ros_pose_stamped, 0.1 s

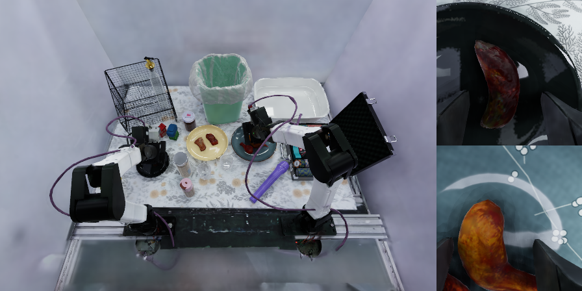R 390 -131 26, 55 12 -82, 21 -98 -1, 62. L 286 319 22, 48 -3 -88, -4 -100 1, 55. Camera -119 25 848, 50 1 -87, 0 -100 -2
right_pose: {position: {x: 0.3896, y: -0.1305, z: 0.0262}, orientation: {x: -0.950, y: -0.100, z: -0.295, w: 0.034}}
right_gripper: {position: 0.0624}
left_pose: {position: {x: 0.2863, y: 0.3187, z: 0.0221}, orientation: {x: 0.969, y: -0.018, z: 0.246, w: 0.011}}
left_gripper: {position: 0.0552}

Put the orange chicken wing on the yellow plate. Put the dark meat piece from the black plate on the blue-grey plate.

right_pose: {position: {x: 0.3911, y: -0.1270, z: 0.0233}, orientation: {x: -0.951, y: -0.098, z: -0.291, w: 0.031}}
right_gripper: {position: 0.0616}
left_pose: {position: {x: 0.2954, y: 0.3224, z: 0.0229}, orientation: {x: 0.969, y: -0.010, z: 0.248, w: 0.005}}
left_gripper: {position: 0.0547}
